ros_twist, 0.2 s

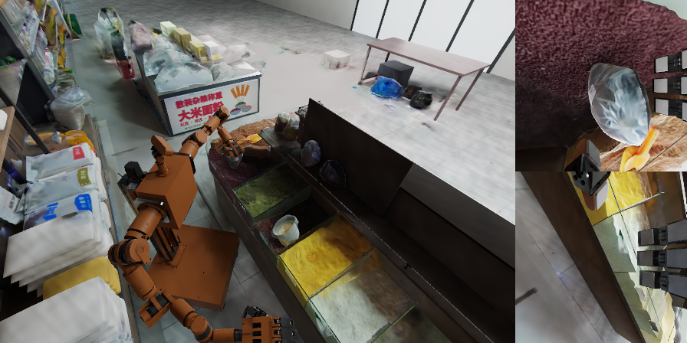R 684 -487 244, 9 28 -96, -78 61 11, 81, tips -132 -43 139, -182 -132 129, -161 -164 127, -137 -191 114. L 170 782 168, 67 7 -74, -74 7 -67, 111, tips -131 41 142, -204 168 113, -179 198 111, -150 222 101. Base. Head 50 38. Camera 670 -809 1517, -13 71 -69, 98 18 0

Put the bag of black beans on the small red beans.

right_twist: {linear: {x: 0.000, y: 0.000, z: 0.000}, angular: {x: 0.00, y: 0.00, z: 0.00}}
right_gripper: {position: 0.080}
right_thumb: {thumb_x: 0.000, thumb_y: 0.000, thumb_z: 0.000}
right_index: {index_x: 0.000, index_y: 0.000, index_z: 0.000}
right_middle: {middle_x: 0.000, middle_y: 0.000, middle_z: 0.000}
right_ring: {ring_x: 0.000, ring_y: 0.000, ring_z: 0.000}
left_twist: {linear: {x: 0.005, y: -0.009, z: -0.004}, angular: {x: -0.05, y: 0.00, z: 0.02}}
left_gripper: {position: 0.111}
left_thumb: {thumb_x: 0.000, thumb_y: 0.000, thumb_z: 0.000}
left_index: {index_x: 0.000, index_y: 0.000, index_z: 0.000}
left_middle: {middle_x: 0.000, middle_y: 0.000, middle_z: 0.000}
left_ring: {ring_x: 0.000, ring_y: 0.000, ring_z: 0.000}
cmd_vel: {linear: {x: 0.000, y: 0.000}, angular: {z: 0.00}}
head: {pan: 0.00, tilt: 0.00}
